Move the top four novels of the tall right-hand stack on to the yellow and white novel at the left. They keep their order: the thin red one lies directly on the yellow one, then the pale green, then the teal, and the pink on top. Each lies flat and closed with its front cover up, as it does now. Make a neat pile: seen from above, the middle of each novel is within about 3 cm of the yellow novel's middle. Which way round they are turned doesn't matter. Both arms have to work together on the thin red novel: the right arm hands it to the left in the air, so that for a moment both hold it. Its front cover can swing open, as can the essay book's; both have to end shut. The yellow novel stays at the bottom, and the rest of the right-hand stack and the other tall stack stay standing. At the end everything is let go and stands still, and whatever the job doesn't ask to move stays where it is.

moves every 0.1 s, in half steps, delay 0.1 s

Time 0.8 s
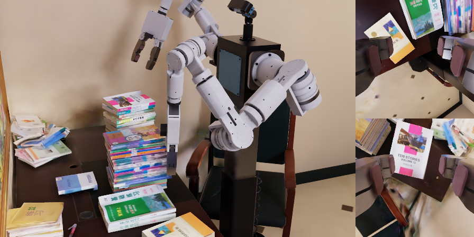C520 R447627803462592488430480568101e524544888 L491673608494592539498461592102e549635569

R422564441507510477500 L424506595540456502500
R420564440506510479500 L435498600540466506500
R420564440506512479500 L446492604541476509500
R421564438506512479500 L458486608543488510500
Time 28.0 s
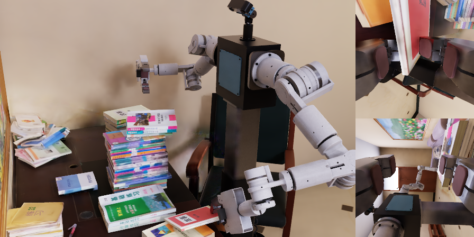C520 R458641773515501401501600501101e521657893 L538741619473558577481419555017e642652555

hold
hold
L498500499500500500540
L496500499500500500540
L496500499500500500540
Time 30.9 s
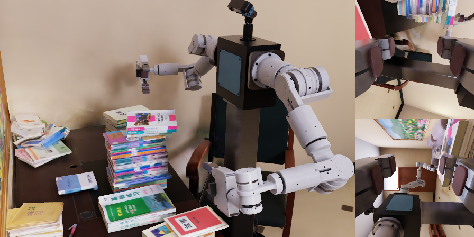C520 R458641773515501401501600501101e521657893 L529703631477527594494404526101e628658555

L436452615521500506500
L435452617521498506500
L437452617521498506500
L444456611518498504500
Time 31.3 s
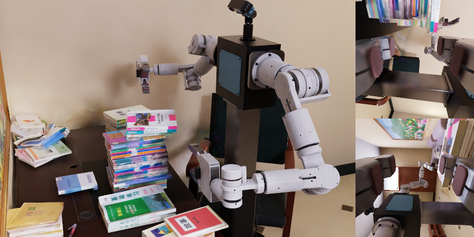C520 R458641773515501401501600501101e521657893 L514693656474510596498401510101e621669563

L448458606516500504500
L459464600511500504500e464544551
L467468594506500502500e472536545
L476474581
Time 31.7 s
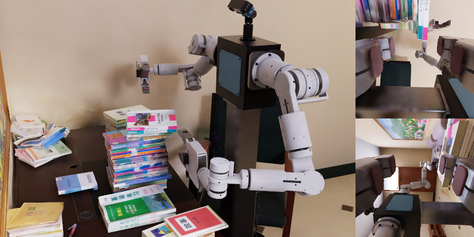C520 R458641773515501401501600501101e521657893 L504686679473501596500400501101e614678573

L483478568
L491486548
L494490532
L496496516
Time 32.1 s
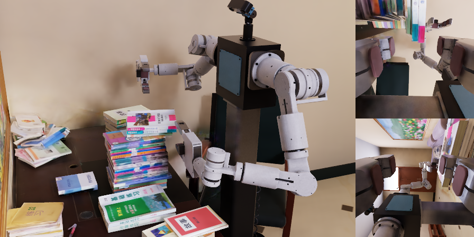C520 R458641773515501401501600501101e521657893 L500682692473500596500400500101e610682578

hold
hold
hold
L494500511
L486500520
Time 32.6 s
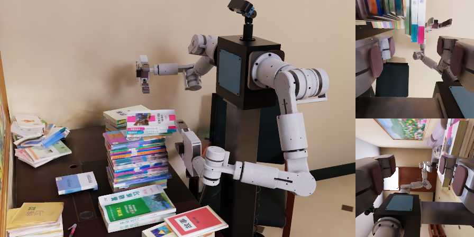C520 R458641773515501401501600501101e521657893 L500682693473500596500400500101e609682579

L480498535
L476498547
L478498558
L480498565
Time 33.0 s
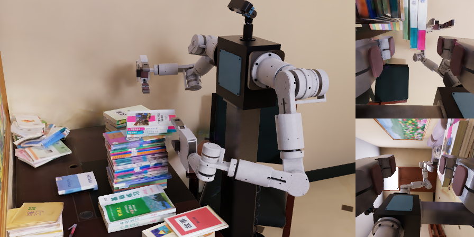C520 R458641773515501401501600501101e521657893 L495681701473500596500400500101e604684582

L482498570
L482498570
L484496565e470504517
L487496559e472502513
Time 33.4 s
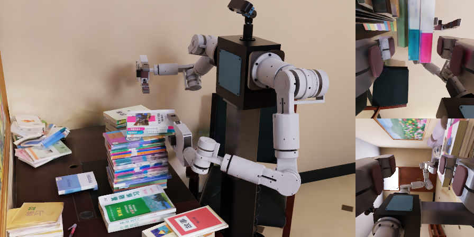C520 R458641773515501401501600501101e521657893 L491681716473500596500400500101e598687588

L491500541
L495498526
L498500512502500501460
L500500504500500500460
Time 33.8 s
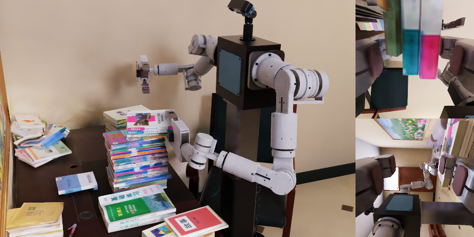C520 R458641773515501401501600501101e521657893 L489681724473500596501400500086e594687590

L499500502500500500460e496496492
L500500500500500500460
L501502498500500500469
L500500500501500498475
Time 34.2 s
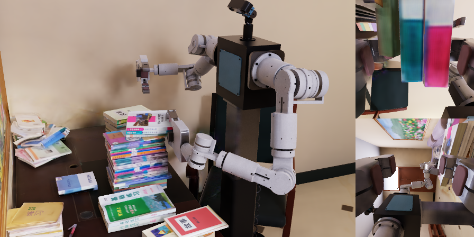C520 R458641773515501401501600501101e521657893 L488681724473499596502400500037e594687590

L500500500501500498475
L500502500501500498475
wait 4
L501488498
L500476496500502500490
L500464489499504502490
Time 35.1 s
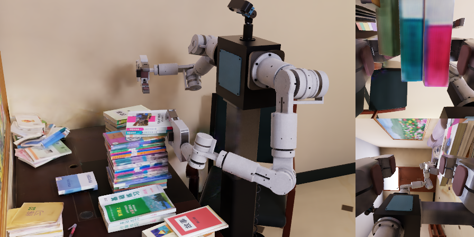C520 R458641773515501401501600501101e521657893 L488680724473499596500400499037e594687589

L500452483499506504490
L504460465498504506490
L507472447
L517486421e524474447
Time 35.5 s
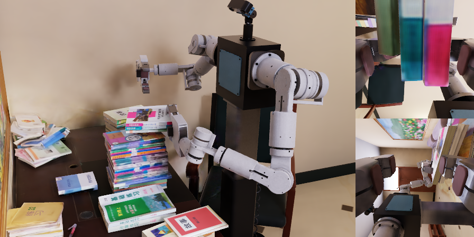C520 R458641773515501401501600501101e521657893 L490672718477500597498400499037e592683584

L521494399e534470442
L522498391
L520496388
L520494388
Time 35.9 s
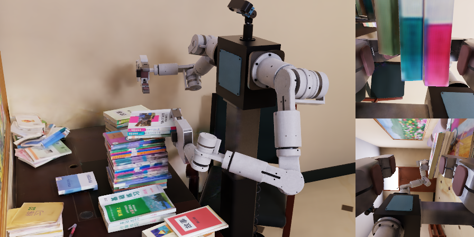C520 R458641773515501401501600501101e521657893 L495671697477500597498400499037e599677573

L520496388
L526504395499496504490
L533510401499494504490
L543522414497488503490
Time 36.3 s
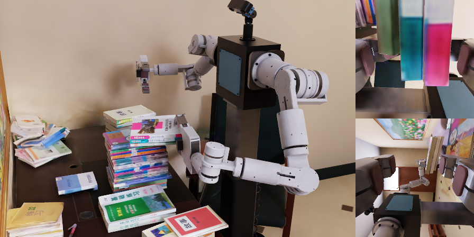C520 R458641773515501401501600501101e521657893 L499670676476500597498400499037e607672566

L549534420494484504490
L566550433494480504490
L573556442494474504490
L582566452494472500490e653428497
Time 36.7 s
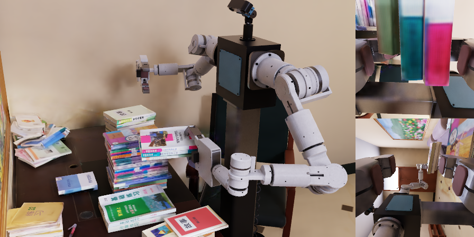C520 R458641773515501401501600501101e521657893 L512678657462502593499400502037e632665563

L583570454493472502490e617330426
L593580458493472497490e590340446
L596582461493472495490
L593576462493474497490
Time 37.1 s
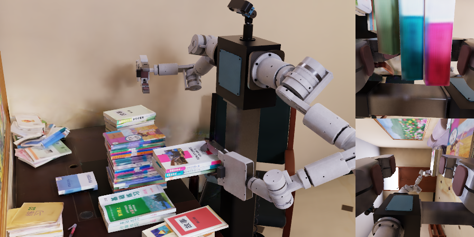C520 R458641773515501401501600501101e521657893 L529691647442505581499400505037e659641559

L584566459493472502490
L565560464495476502490e598526620
L551556472495480502490e571534612
L527554480494486504490
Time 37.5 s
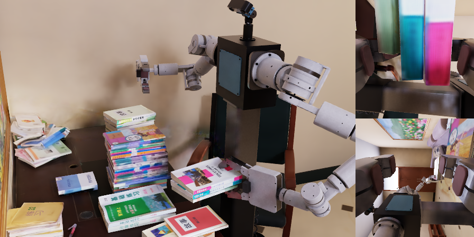C520 R458641773515501401501600501101e521657893 L546706639429509570496400508037e679641577

L515560488497494503490
L504554495e491546529
L498548499e488544526
L494534498
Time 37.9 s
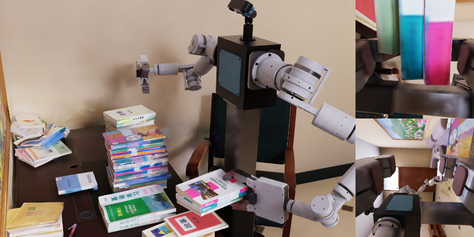C520 R458641773515501401501600501101e521657893 L549718637425509566495400508037e681648586

L496522499
L498508499
hold
hold
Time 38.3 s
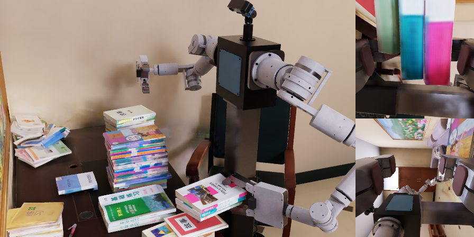C520 R458641773515501401501600501101e521657893 L549722637425509566496400508037e679652587

hold
hold
hold
hold
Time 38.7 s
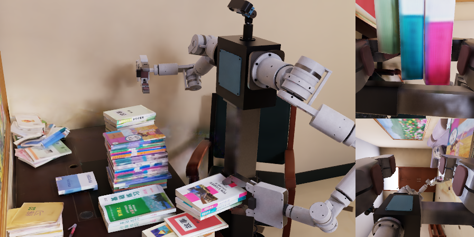C520 R458641773515501401501600501101e521657893 L549722637425509566497401509037e679652587

hold
L497514497498500499490
L494530493
L493540491497498497490
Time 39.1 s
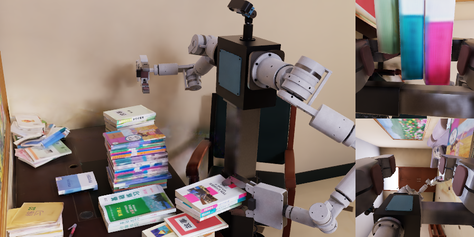C520 R458641773515501401501600501101e521657893 L549724637425509566497401510037e678654587

L491546490
L494544493
L493540495
L486524491
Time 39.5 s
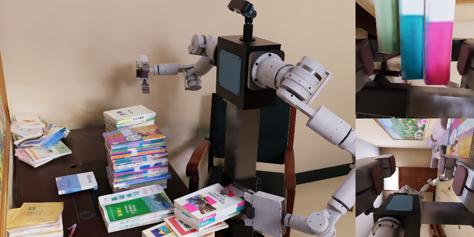C520 R458641773515501401501600501101e521657893 L547734635425511565495401512037e674658587

L476508485
L471502481
L471500481e484514496
L471500481e484514498
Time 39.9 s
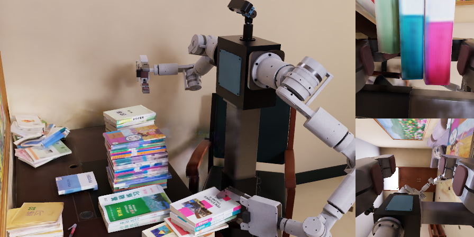C520 R458641773515501401501600501101e521657893 L543736632425511565495401511037e670662585

L472500479
L472500479
L471500481
L471500481
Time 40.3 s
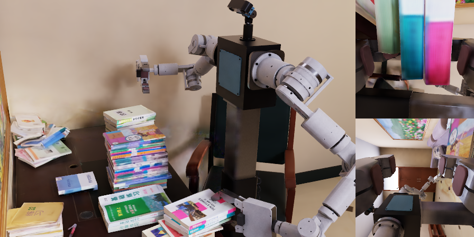C520 R458641773515501401501600501101e521657893 L536736628425511565495401511037e665665584

L471500481
L470498478
L472498479
L481506487
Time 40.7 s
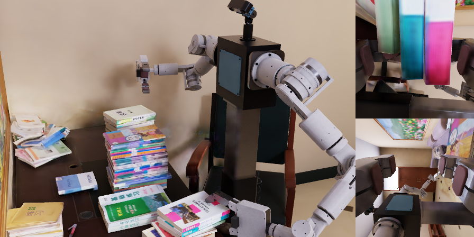C520 R458641773515501401501600501101e521657893 L531736624425511565495401511037e661666581

L491512495
L496508499
L498504499
hold
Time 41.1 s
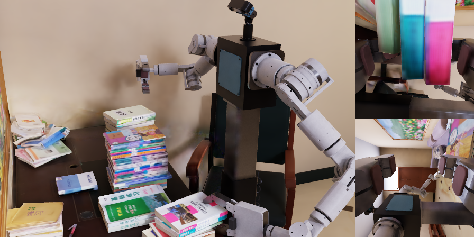C520 R458641773515501401501600501101e521657893 L529736622425510566496401510037e658668580

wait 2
L500502500497500501540
L501502498497500501540
L501502498497500501540
L503502499501500498535
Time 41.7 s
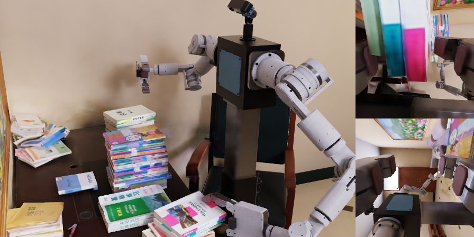C520 R458641773515501401501600501101e521657893 L529737622425511565497401513068e658668580

L500504500508498496539
L500508500513498494510
L514506509508500495500
L525504518
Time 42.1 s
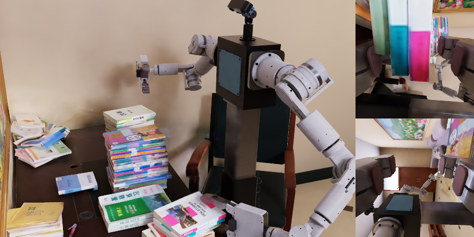C520 R458641773515501401501600501101e521657893 L528737622424509565495400508101e658668580

L537504527
L545502529
L546502530
L544502531
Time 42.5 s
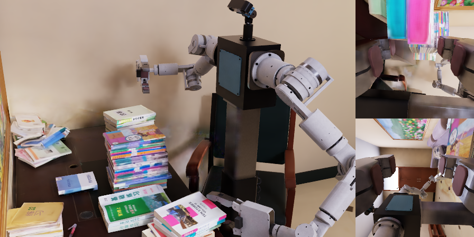C520 R458641773515501401501600501101e521657893 L536737628425509565495400507101e663666583

L522494532498504495500
L501486532495508492500
L488478532493512491500e514468475
L483478534492514488500e505464463
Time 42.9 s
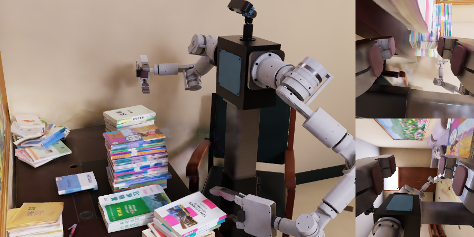C520 R458641773515501401501600501101e521657893 L539735634427512567492401509101e668663584

L485482524492510493500
L494488515495506496500
L499496508
hold
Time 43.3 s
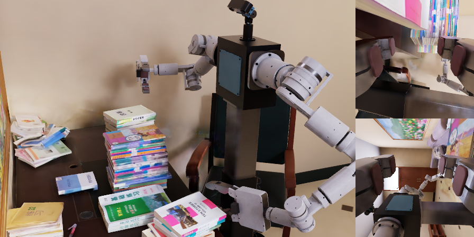C520 R458641773515501401501600501101e521657893 L536732639432520571488402515101e668657577

hold
hold
L492502493
L480502486
L470502478497500497500
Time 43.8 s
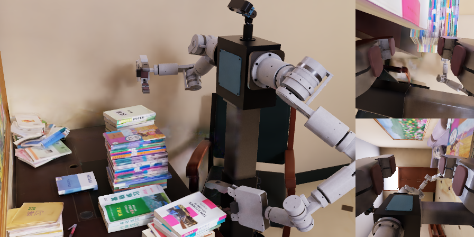C520 R458641773515501401501600501101e521657893 L535731639433520571487402515101e667657576

L466500477
L468498477497502497500
L464500476498500495500
L463500473495500496500
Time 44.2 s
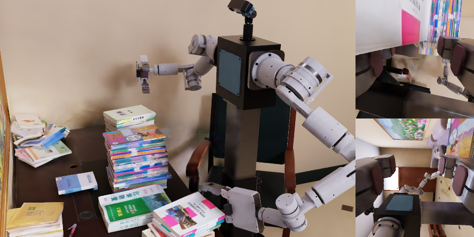C520 R458641773515501401501600501101e521657893 L528732634434523571484403516101e662657571

L466500477
L472500479496500499500
L475500482
L486500491
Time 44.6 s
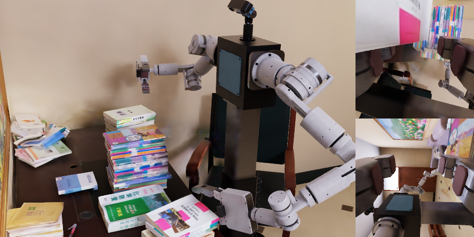C520 R458641773515501401501600501101e521657893 L521732630435526571481403518101e657656567

L495498496e493492489
Le495492490
hold
hold
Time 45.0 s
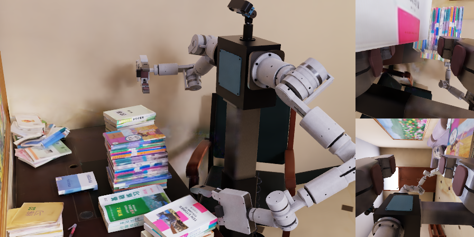C520 R458641773515501401501600501101e521657893 L520732629435526571482404519101e656655565

L510496508
L522490517
L531474509502502501500
L532460499506504502500
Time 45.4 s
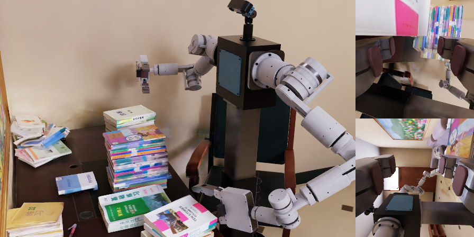C520 R458641773515501401501600501101e521657893 L523730630434526571482404519101e658653566

L534438483509504505500
L539420470511504511500
L539420463511504511500
L535422464512504509500
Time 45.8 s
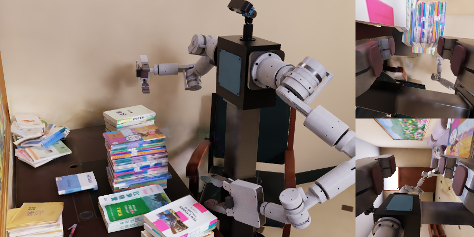C520 R458641773515501401501600501101e521657893 L531715626436517575489401513101e663650566

L528434472510504508500
L522448476508504507500
L514464484505502504500e505514515
L509478488503500503500e508518520
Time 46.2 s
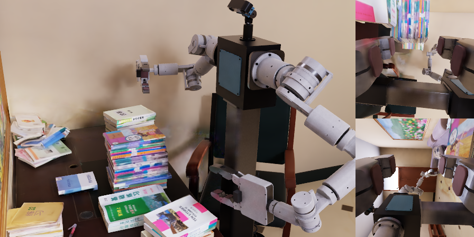C520 R458641773515501401501600501101e521657893 L537702620438509578494400506101e664648567

L502486494
hold
hold
hold
